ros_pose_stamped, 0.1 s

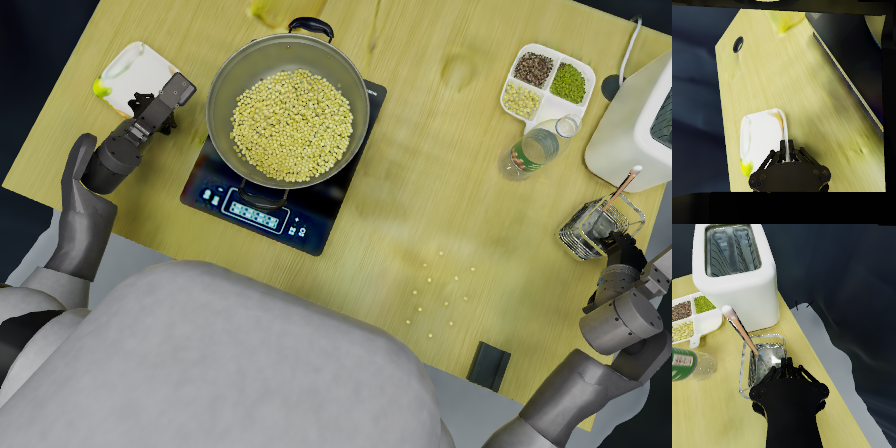R 406 -435 96, 67 -29 -69, -40 -92 0, 2. L 358 444 25, 67 23 -71, -25 -83 -51, 6. Camera 133 -8 887, 14 6 -99, 37 -93 0
right_pose: {position: {x: 0.4060, y: -0.4354, z: 0.0956}, orientation: {x: 0.899, y: -0.188, z: 0.387, w: 0.082}}
right_gripper: {position: 0.0021}
left_pose: {position: {x: 0.3583, y: 0.4436, z: 0.0247}, orientation: {x: -0.899, y: 0.212, z: -0.324, w: 0.206}}
left_gripper: {position: 0.0057}

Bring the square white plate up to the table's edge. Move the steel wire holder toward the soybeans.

right_pose: {position: {x: 0.4057, y: -0.4362, z: 0.1072}, orientation: {x: 0.897, y: -0.188, z: 0.392, w: 0.084}}
right_gripper: {position: 0.0000}
left_pose: {position: {x: 0.3601, y: 0.4452, z: 0.0486}, orientation: {x: -0.885, y: 0.222, z: -0.327, w: 0.245}}
left_gripper: {position: 0.0000}
